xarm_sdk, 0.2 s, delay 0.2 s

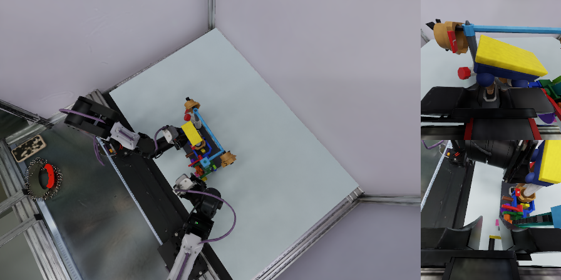R 175 -62 113, 0 92 -40, 98 7 16, 41. L 297 99 110, 100 -7 -2, -7 -100 2, 24. Camera 217 -169 955, 15 21 -97, 81 -59 0
right.set_servo_cartesian([175.0, -62.1, 112.7, 158.3, -64.8, 114.0])
right.set_gripper_position(408)
left.set_servo_cartesian([296.6, 98.7, 109.5, 134.7, -88.5, 41.5])
left.set_gripper_position(239)

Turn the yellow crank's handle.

right.set_servo_cartesian([174.9, -62.2, 112.5, 158.3, -64.7, 113.9])
right.set_gripper_position(405)
left.set_servo_cartesian([299.4, 103.2, 117.5, 120.6, -88.8, 56.7])
left.set_gripper_position(362)
